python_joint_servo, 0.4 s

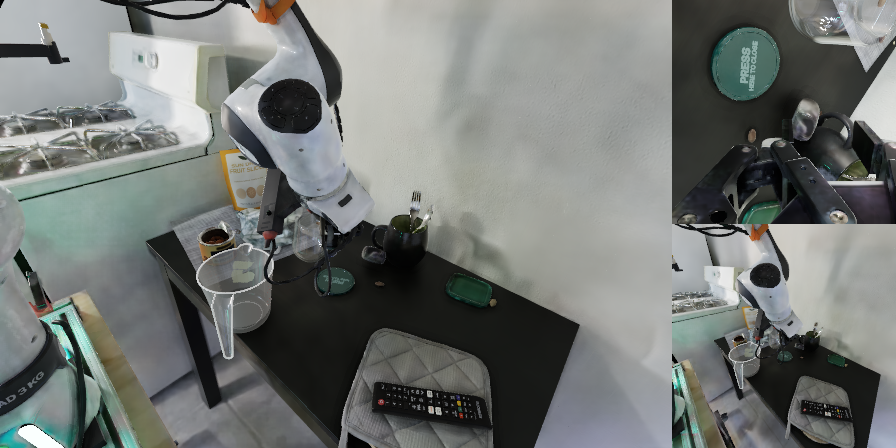R joints 29 3 -36 -146 90 161 -39, 511 -65 153, 52 24 -82, 63 53 56, 50. Camera 102 -438 513, 61 58 -53, 70 -71 3
arm.servo_j([0.502, 0.047, -0.626, -2.548, 1.576, 2.817, -0.685])
arm.gripper.move(0.050)

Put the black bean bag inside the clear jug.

arm.servo_j([0.481, 0.276, -0.627, -2.401, 1.927, 2.718, -0.855])
arm.gripper.move(0.055)
